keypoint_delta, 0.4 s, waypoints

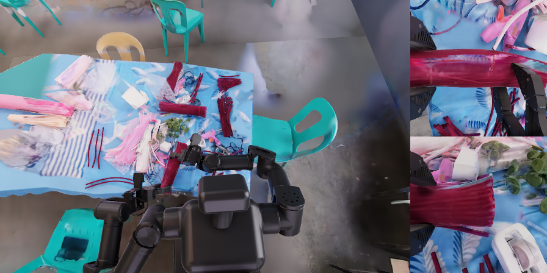R -177 1177 354, -50 85 18, 80 53 -28, 59. L -227 1169 196, 46 80 37, 89 -43 -18, 57. Camera 1232, -1 92 39, 100 1 0

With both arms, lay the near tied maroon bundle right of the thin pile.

R534452523529519491464477514 L541455520462516511536480497
